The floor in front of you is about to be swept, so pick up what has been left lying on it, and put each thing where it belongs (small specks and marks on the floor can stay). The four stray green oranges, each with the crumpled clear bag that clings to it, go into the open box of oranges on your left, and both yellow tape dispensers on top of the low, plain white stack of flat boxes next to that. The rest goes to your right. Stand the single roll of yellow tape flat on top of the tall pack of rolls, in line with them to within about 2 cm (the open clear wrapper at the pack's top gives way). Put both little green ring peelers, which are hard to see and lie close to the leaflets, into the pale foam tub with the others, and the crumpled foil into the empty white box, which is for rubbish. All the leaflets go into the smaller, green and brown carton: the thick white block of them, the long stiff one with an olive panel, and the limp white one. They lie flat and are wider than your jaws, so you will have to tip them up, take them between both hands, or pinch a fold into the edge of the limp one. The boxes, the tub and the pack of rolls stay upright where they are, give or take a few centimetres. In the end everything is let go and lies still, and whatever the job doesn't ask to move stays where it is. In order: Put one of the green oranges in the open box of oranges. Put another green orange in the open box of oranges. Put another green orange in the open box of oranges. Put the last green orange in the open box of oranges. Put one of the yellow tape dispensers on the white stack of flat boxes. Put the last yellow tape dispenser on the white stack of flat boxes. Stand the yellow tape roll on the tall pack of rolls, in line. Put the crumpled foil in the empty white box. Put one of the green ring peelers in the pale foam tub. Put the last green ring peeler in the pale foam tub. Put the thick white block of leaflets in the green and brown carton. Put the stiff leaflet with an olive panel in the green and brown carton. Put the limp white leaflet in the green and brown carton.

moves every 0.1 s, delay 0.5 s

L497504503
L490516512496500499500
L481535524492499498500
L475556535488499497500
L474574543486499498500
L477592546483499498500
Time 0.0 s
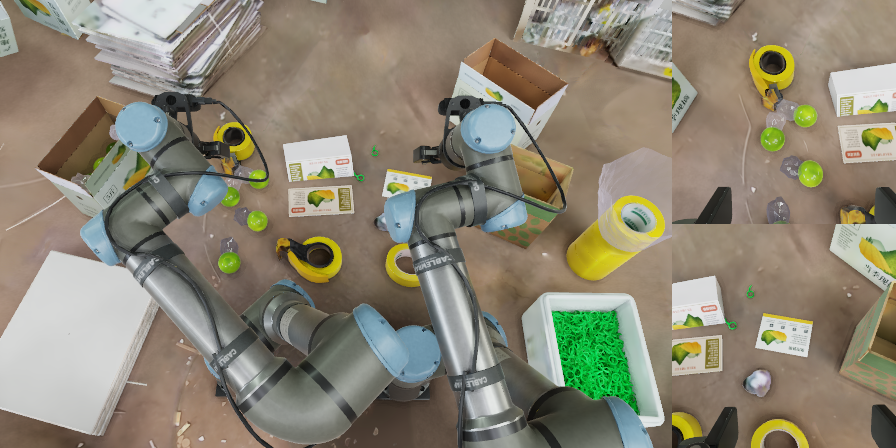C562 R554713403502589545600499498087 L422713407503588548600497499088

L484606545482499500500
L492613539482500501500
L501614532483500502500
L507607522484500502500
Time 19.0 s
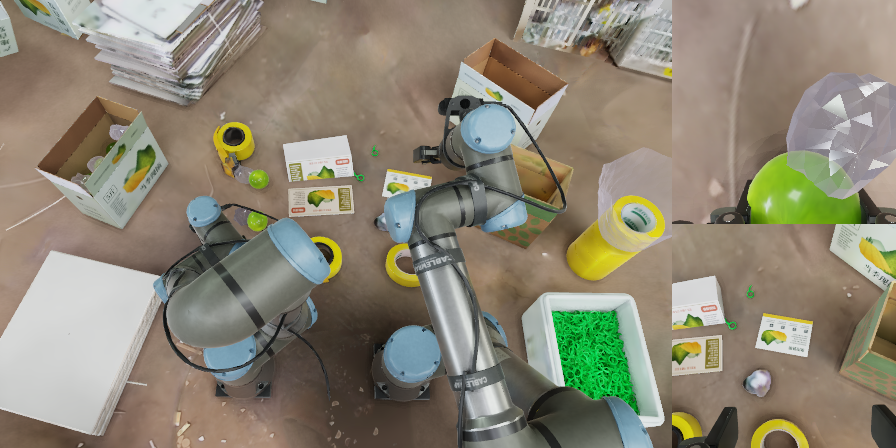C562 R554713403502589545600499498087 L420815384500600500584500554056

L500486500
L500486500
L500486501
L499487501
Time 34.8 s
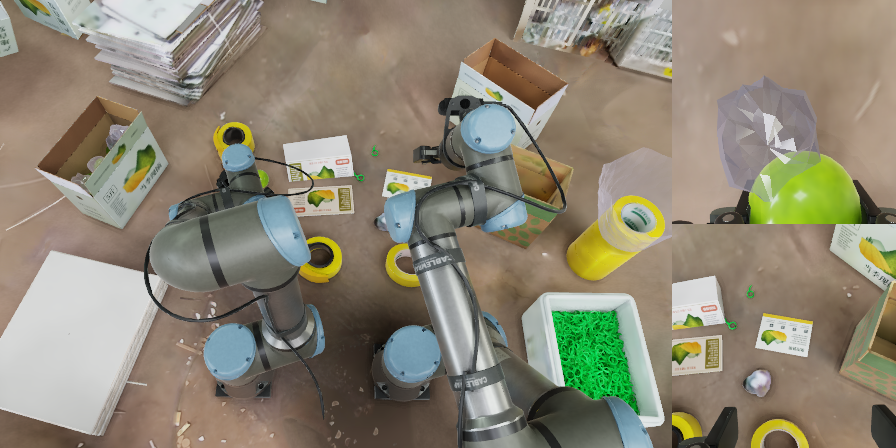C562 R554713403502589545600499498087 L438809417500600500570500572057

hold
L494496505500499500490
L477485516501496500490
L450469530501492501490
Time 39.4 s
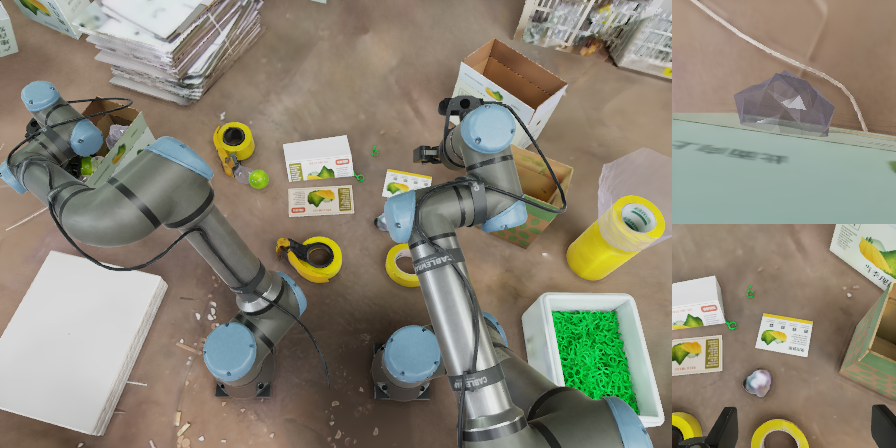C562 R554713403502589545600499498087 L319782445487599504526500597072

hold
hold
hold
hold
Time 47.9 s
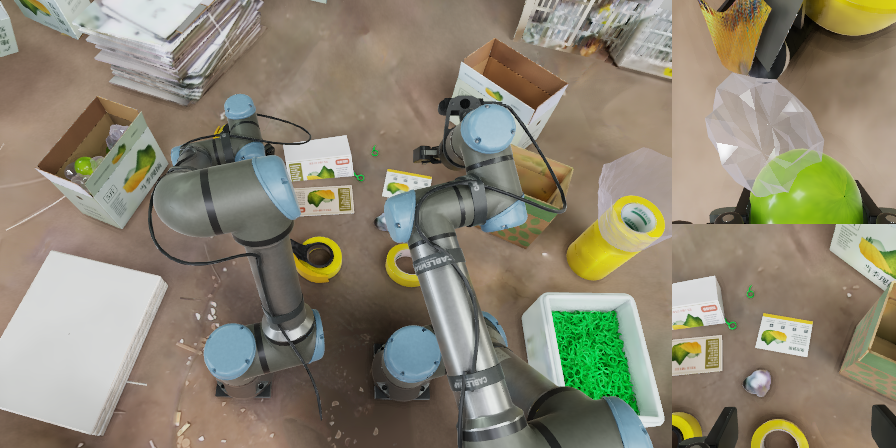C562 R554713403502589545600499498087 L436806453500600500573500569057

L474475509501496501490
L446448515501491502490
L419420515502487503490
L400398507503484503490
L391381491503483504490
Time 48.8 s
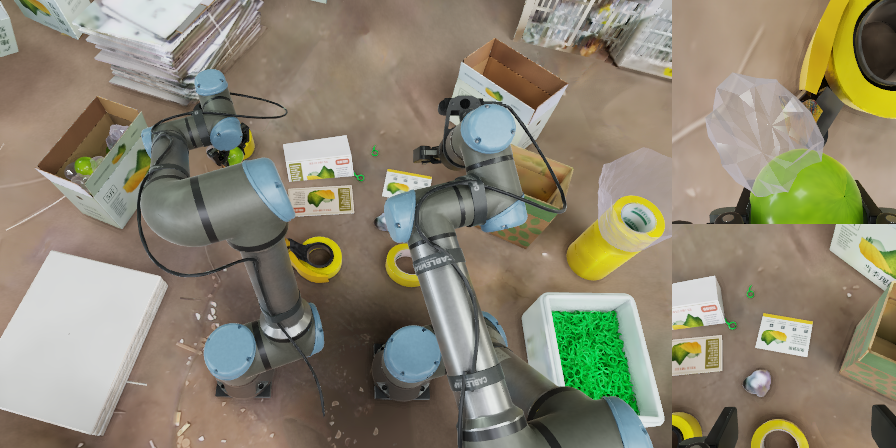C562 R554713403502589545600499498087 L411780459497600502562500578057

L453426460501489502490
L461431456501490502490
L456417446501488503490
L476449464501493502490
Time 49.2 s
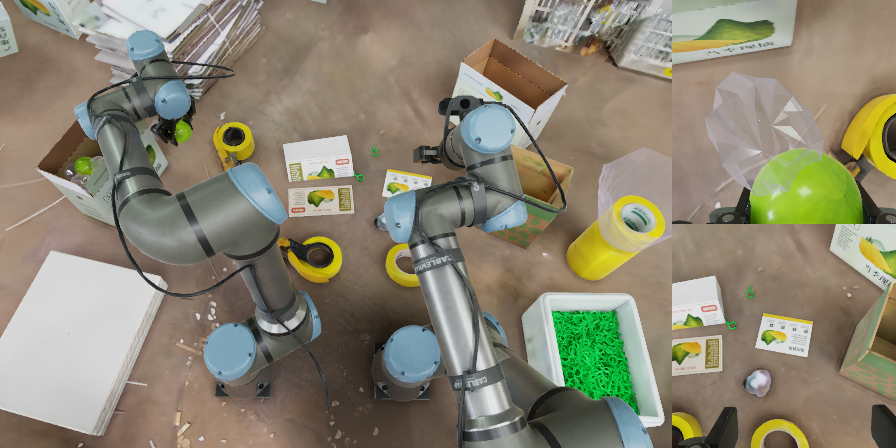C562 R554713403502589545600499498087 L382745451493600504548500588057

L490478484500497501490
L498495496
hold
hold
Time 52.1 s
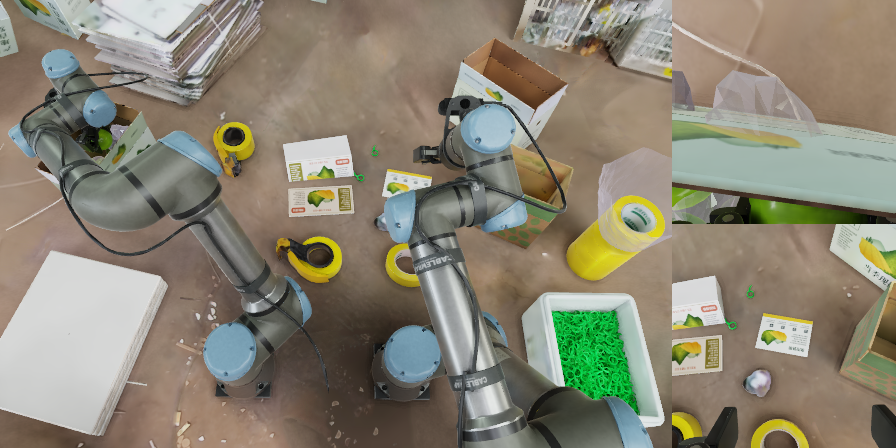C562 R554713403502589545600499498087 L328777465487599504527500596057

L500506500500499500515
L500503500500499500515
L500500500500499500515
L500500500500500500509
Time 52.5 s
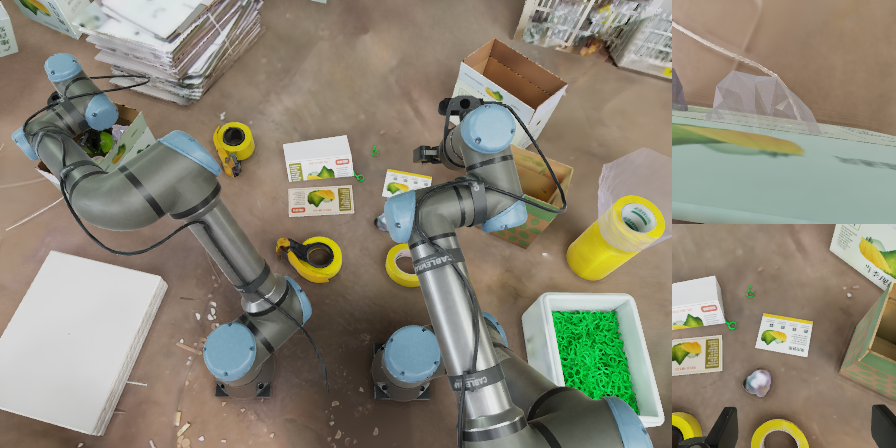C562 R554713403502589545600499498087 L328780465487599504527500596057

hold
hold
hold
hold
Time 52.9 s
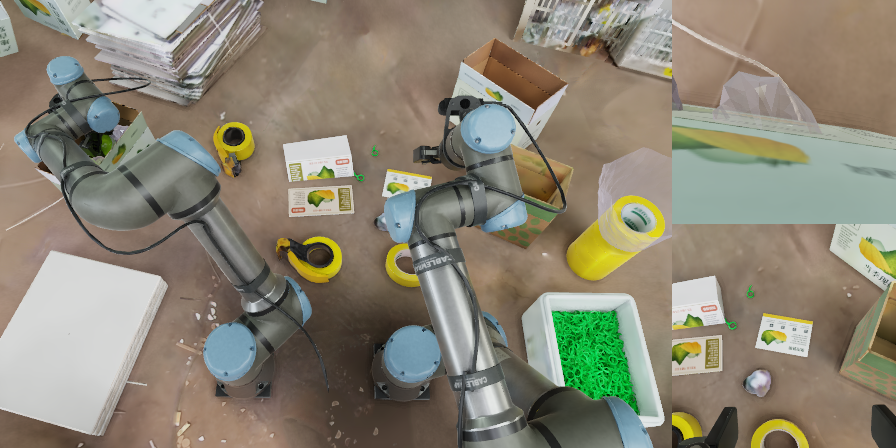C562 R554713403502589545600499498087 L328782465487599504526500597072

hold
hold
hold
hold
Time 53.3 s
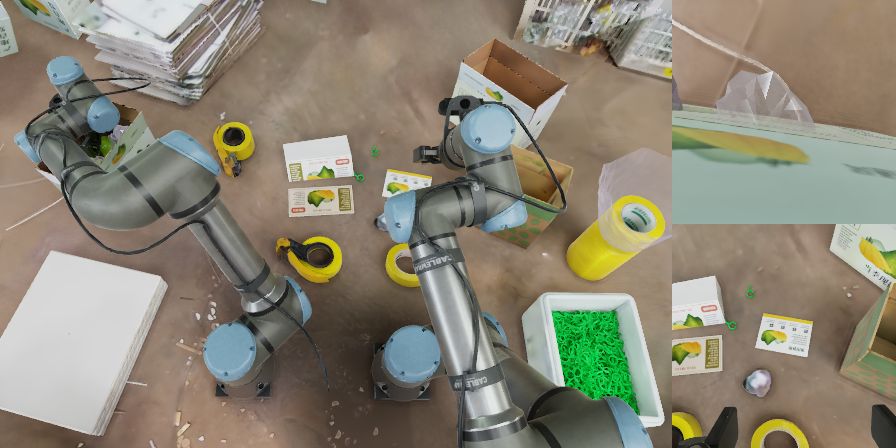C562 R554713403502589545600499498087 L328782464487599504526500597072

hold
L500495500
L500490500
L500485500
L500481501
L500481501
L500481501
L500483500
L500484500
L500489501
L500493501
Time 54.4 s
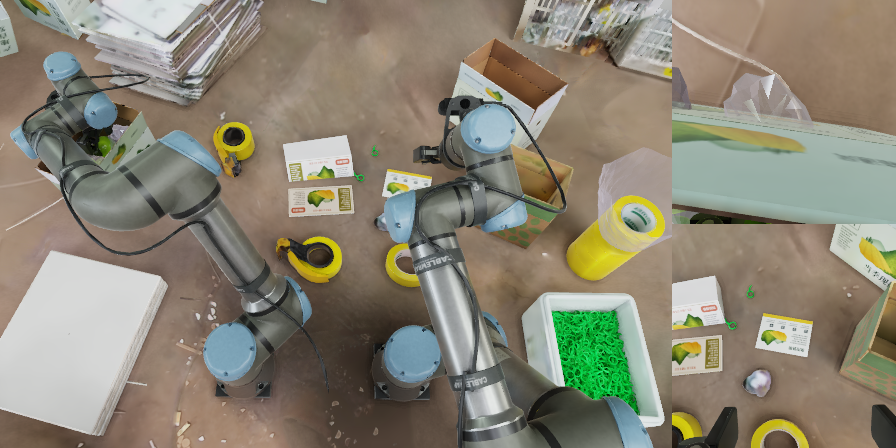C562 R554713403502589545600499498087 L328777464487599503526500597072

L500496501
L500497500
L500497500
L500497500
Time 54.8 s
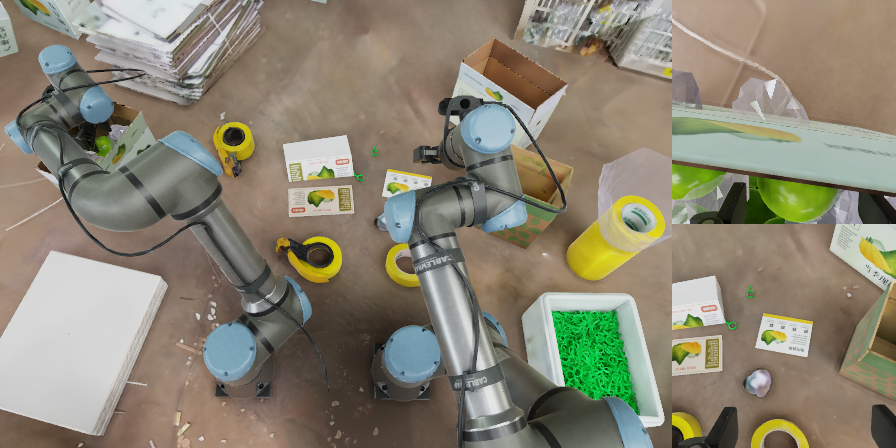C562 R554713403502589545600499498087 L328773464487599503526500597072

L500498500
hold
hold
hold
hold
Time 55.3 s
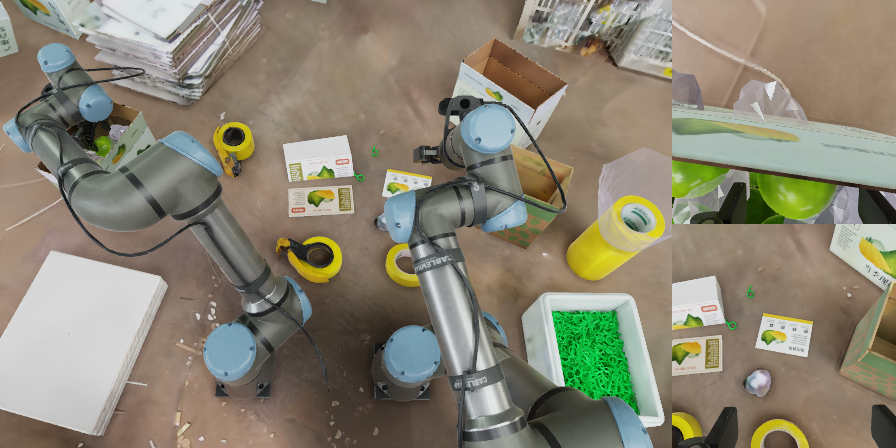C562 R554713403502589545600499498087 L328772464487599503526500597072

L510487498500498500500
L534457492501492499500
L564422481502484498500
L585404469503479497500
L585411464502480497500
L563439470501486497500
L531473485500493498500
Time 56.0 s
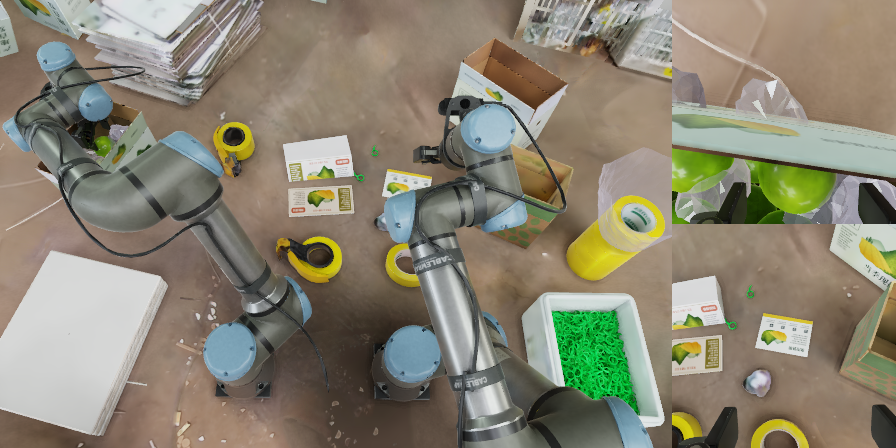C562 R554713403502589545600499498087 L331767464487599503523500597072

L508495496
L501502500
L500502500
L500502500
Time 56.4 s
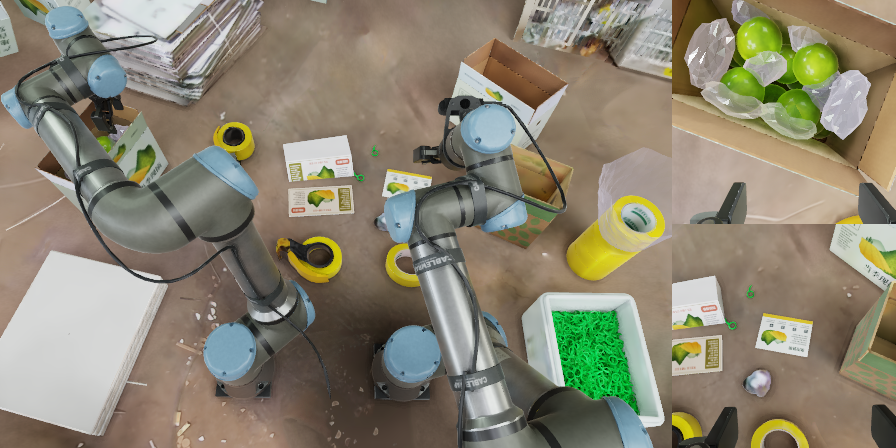C562 R554713403502589545600499498087 L360735452489599503499496600072

L500502500
hold
hold
hold
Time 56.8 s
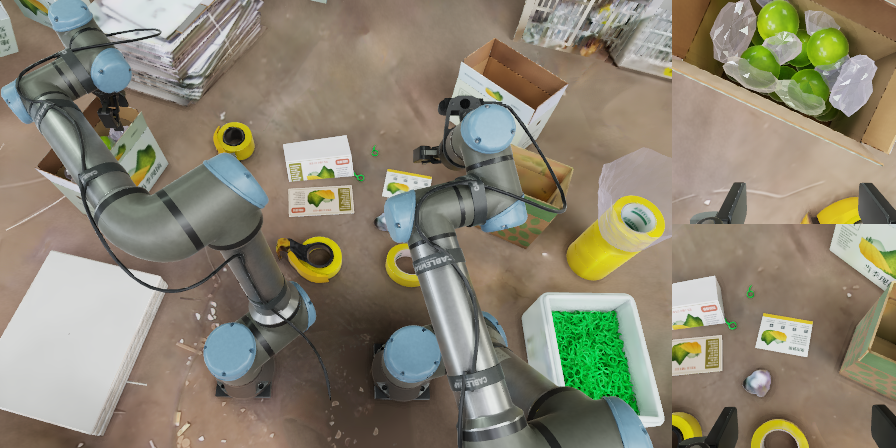C562 R554713403502589545600499498087 L361734451490599503497497600072

hold
L507512514
L528543550500503498500
L562584592499505496500
L552567573500504496500
L573584578499504496500
L592599577499505496500
L585589567498505496500
L575574545498504497500
L553550527499502498500
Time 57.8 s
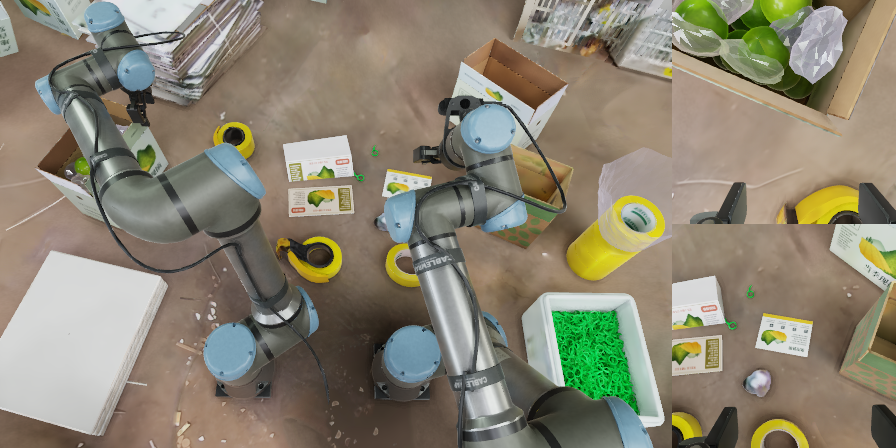C562 R554713403502589545600499498087 L378756474494600502502498600072

L546543523
L512509506
hold
hold
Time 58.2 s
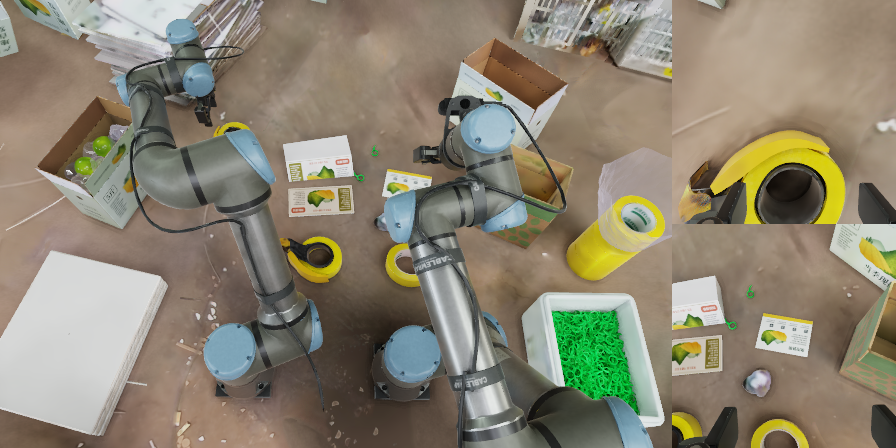C562 R554713403502589545600499498087 L403783494499600501506499600072

hold
L502503504500500500486
L503507508500500500486
L503512507500500500487
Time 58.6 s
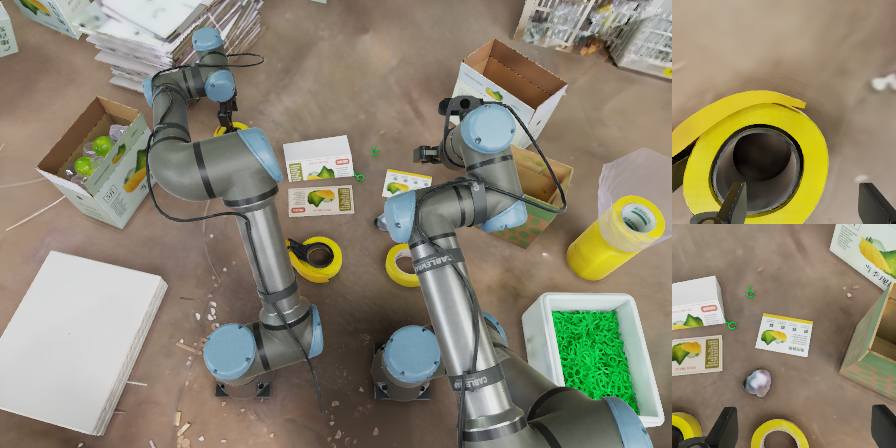C562 R554713403502589545600499498087 L415794499500600500508500600072

L502514504
L501516502
L501517501
L501518500
L501517499
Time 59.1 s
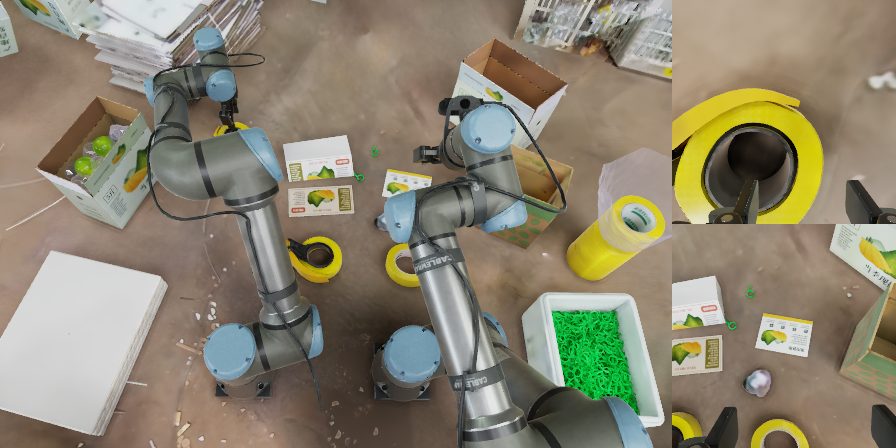C562 R554713403502589545600499498087 L416796501500600500508500600058

L501517499
L500515500
L500514500
L500513500
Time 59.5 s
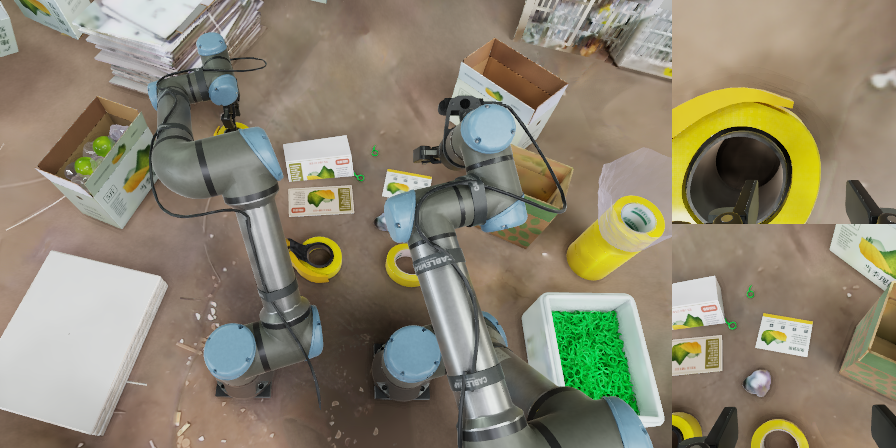C562 R554713403502589545600499498087 L416802502500600500508500600058

L500508499
L500504500
hold
hold
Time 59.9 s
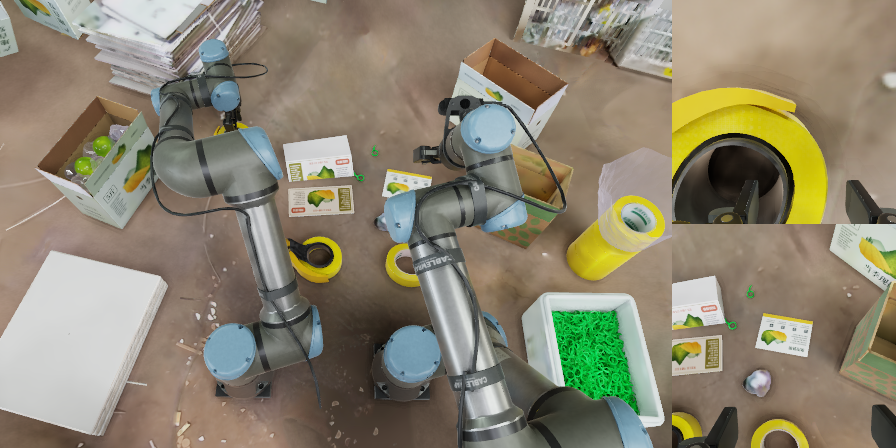C562 R554713403502589545600499498087 L416807502500600500508500600058

hold
hold
hold
hold
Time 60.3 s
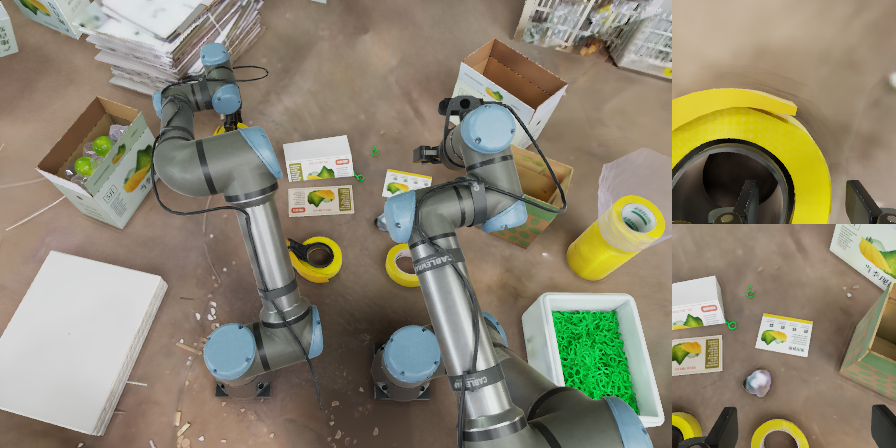C562 R554713403502589545600499498087 L416809502500600500508500600058

hold
L500499500500500500460
L500498500500500500460
L500498500500500500460
L500498500500500500461
L500499500500500500471
L500499500500500500471
L500499500500500500471
hold
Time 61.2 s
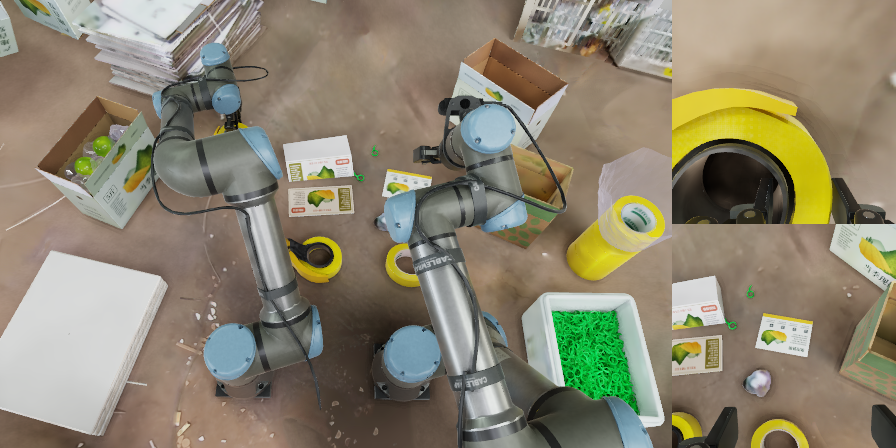C562 R554713403502589545600499498087 L416809502500600500508500600029

L500494500
L500489500
L500485501
L500484501
L500485501
L500484500
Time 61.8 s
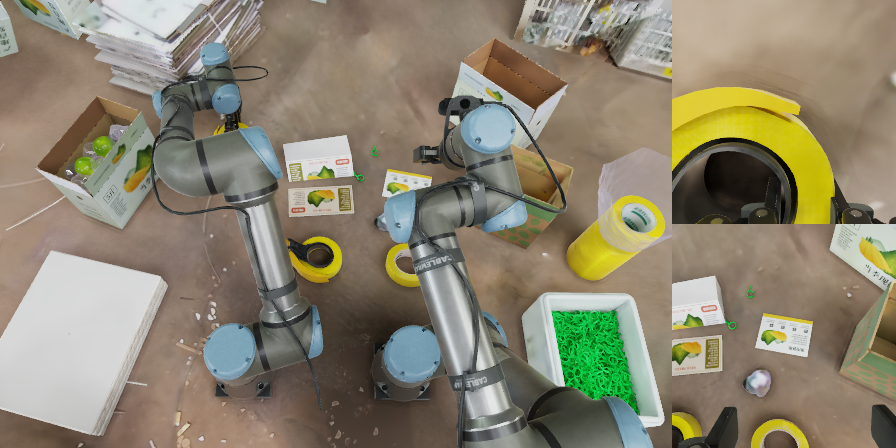C562 R554713403502589545600499498087 L416809501500600499508501600029

L500485500
L500486500
L500491500
L500495500
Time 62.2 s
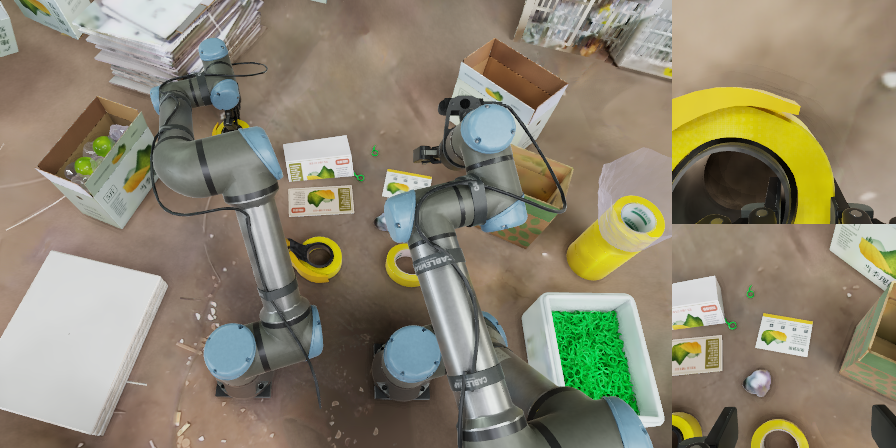C562 R554713403502589545600499498087 L416804502500600499508501600029

hold
hold
hold
hold
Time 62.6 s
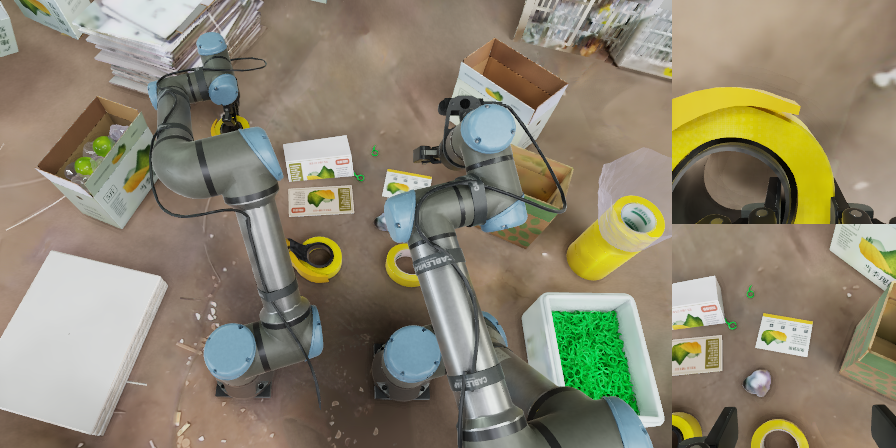C562 R554713403502589545600499498087 L416800502500600499508501600029

hold
L493495493
L474483474
L450467446
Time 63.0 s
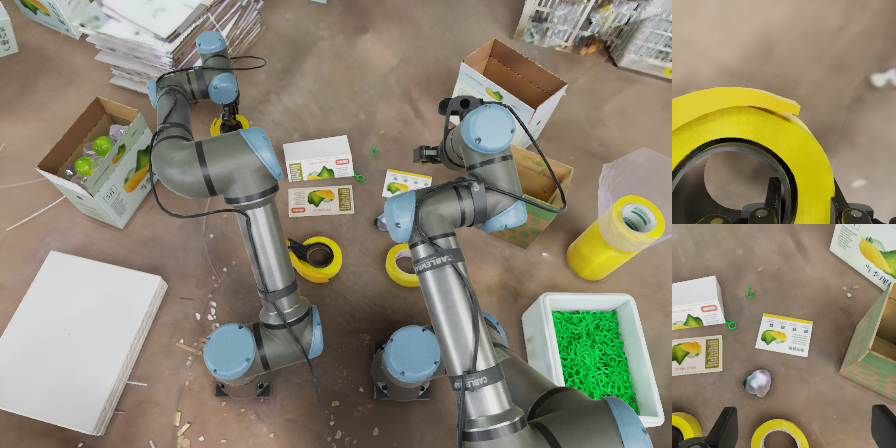C562 R554713403502589545600499498087 L416799502500600499508500600029

L434456418
L433453399
L442458390
L457468394500499501490
L472479412
L485489441
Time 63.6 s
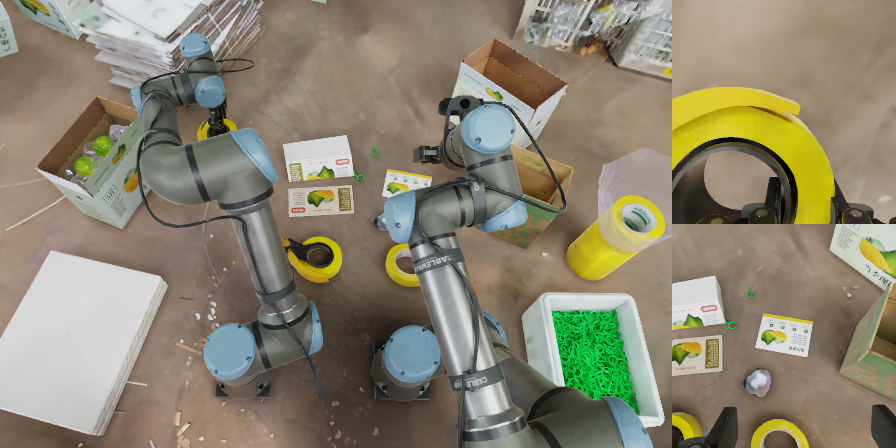C562 R554713403502589545600499498087 L402790485501600499508501600029

L493496473
L498499493
hold
hold
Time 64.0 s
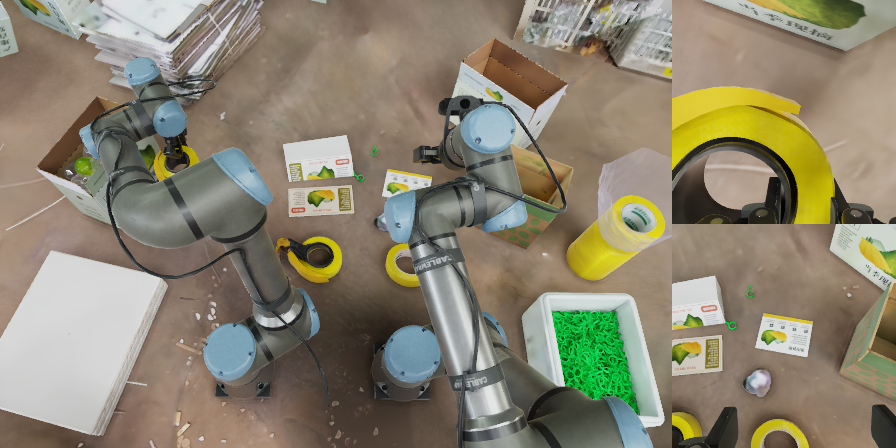C562 R554713403502589545600499498087 L384777448500600499507501600029

hold
L493501494
L478501478
L457503453500499500490
